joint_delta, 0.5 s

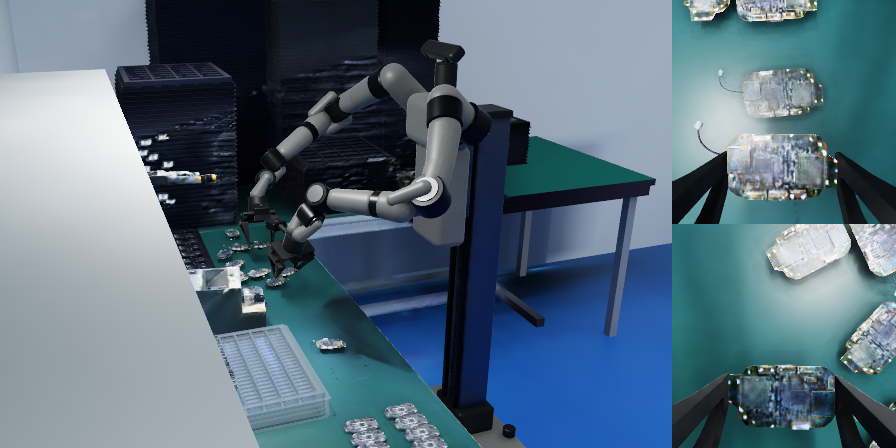R joints -42 55 -57 -91 11 16 -53, 457 -209 63, 7 41 -91, 99 -14 1, 65. L joints -33 34 -51 -106 9 55 -40, 450 17 64, 11 -41 -91, -96 -28 1, 65. Camera 950 1680 829, -34 -88 -34, -93 36 0

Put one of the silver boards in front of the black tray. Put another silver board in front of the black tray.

R519521554585515448471487 L494324498617463563529487
